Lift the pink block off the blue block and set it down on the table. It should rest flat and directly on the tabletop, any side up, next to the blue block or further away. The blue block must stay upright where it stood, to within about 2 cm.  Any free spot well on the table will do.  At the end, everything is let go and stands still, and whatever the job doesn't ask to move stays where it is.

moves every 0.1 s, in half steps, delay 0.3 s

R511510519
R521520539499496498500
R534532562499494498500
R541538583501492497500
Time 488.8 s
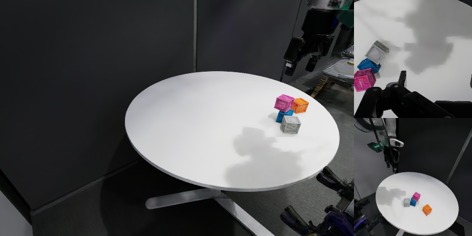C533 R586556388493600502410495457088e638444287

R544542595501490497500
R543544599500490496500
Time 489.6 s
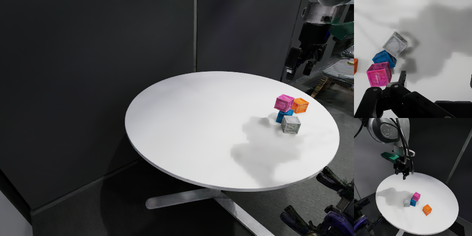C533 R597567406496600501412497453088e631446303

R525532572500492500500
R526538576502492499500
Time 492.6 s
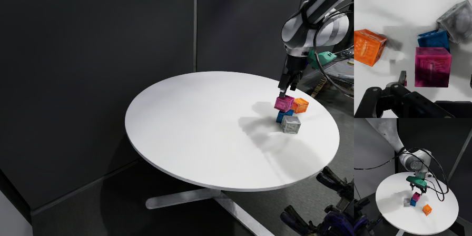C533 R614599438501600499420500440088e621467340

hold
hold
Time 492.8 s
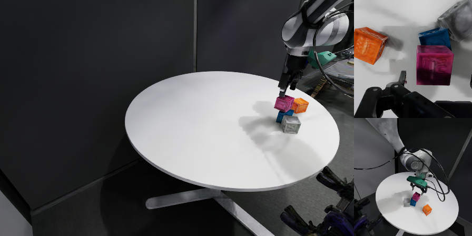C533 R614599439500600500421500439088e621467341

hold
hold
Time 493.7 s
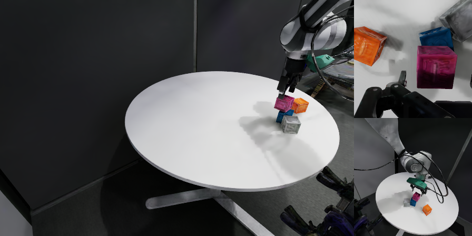C533 R614603439500600500421500439088e621469343

R501516497
R499514498
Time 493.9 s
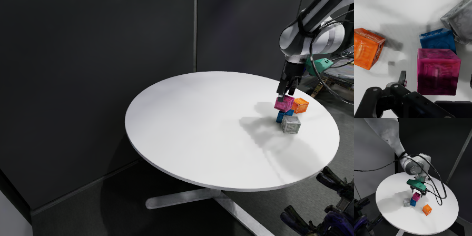C533 R614606439500600500421500439088e621470344

R500516500
R500514500
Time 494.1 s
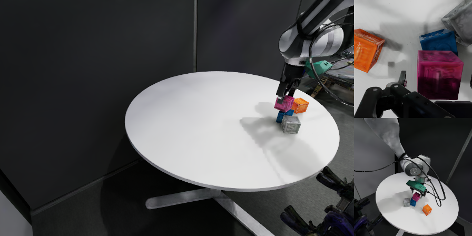C533 R614608439500600500421500439088e620471345

R500512500
R500508500
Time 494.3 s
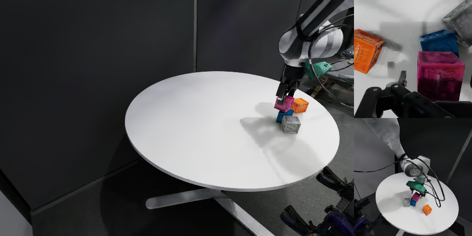C533 R614609439500600500421500439088e620472345

hold
hold
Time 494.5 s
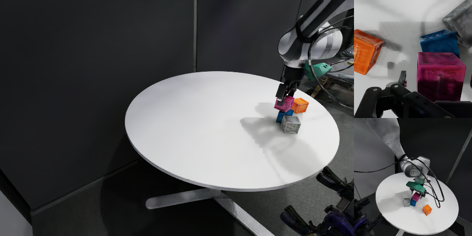C533 R614610439500600500421500439088e620472345

hold
hold
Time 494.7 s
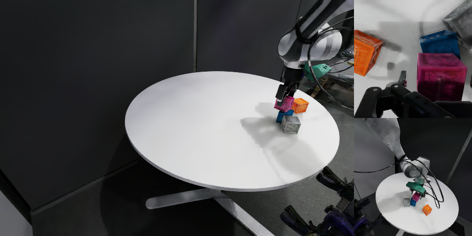C533 R614611439500600500421500439088e620472346

R500502500500502500460
R500502500500502500460
R500502500500502500460
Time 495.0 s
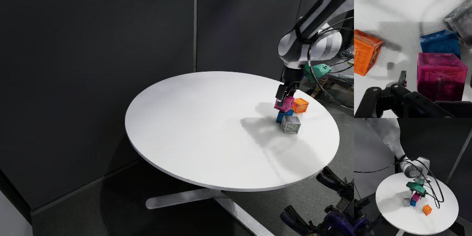C533 R614611439500600500421500439088e620473346

R500500500500502500460
R500500500500500500460
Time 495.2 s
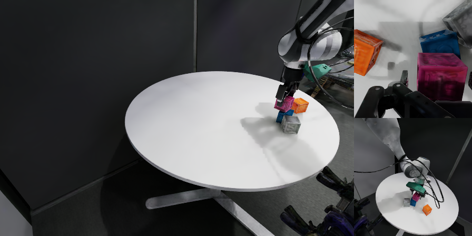C533 R614611439500600500421500439080e620473346

R500500500500500500460
R500500500500500500460
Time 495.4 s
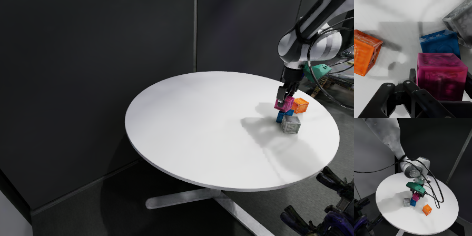C533 R614611439500600500420500439061e620473346

R500500500500500500460
R500500500500500500460
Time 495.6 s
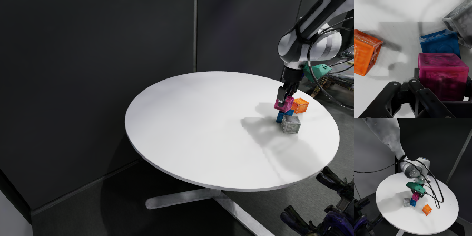C533 R614611439500600500420500439054e620473346

hold
hold
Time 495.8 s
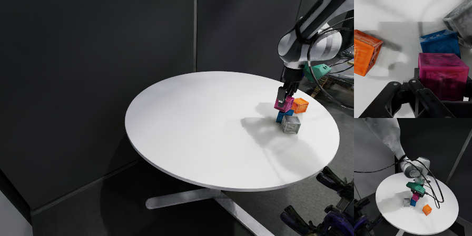C533 R614611439500600500420500439054e620473346

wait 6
R497480499
R497460497
R472450483
R449444466
R435446452
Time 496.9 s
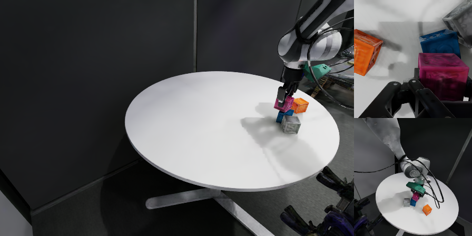C533 R614611439500600500420500439054e620473346

R423462437495502498490
R422476429494504496490
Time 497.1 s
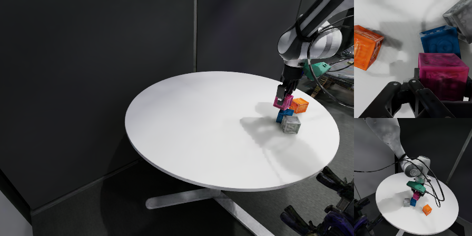C533 R613609440499600501421500439054e620472345

R425488425494504496490
R454492438496504495490
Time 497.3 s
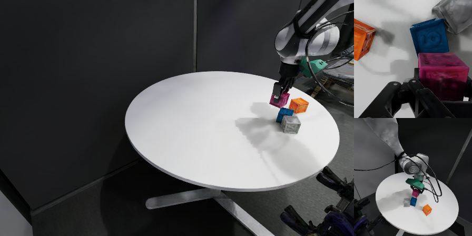C533 R606605439498600502421500439054e619470343

R458504443496502495490
R459516447
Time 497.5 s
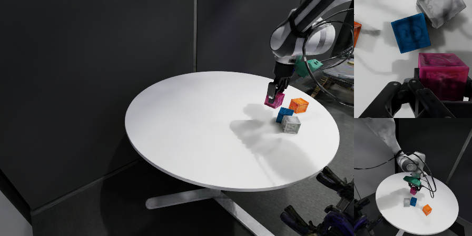C533 R599604436498600501421499439054e617469341

R450526446
R452544452
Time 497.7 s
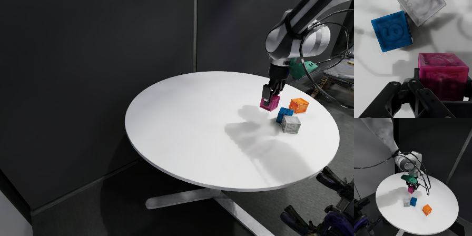C533 R593605432498600500421498439054e615468340

R462556461502504495490
R474560471502504495490
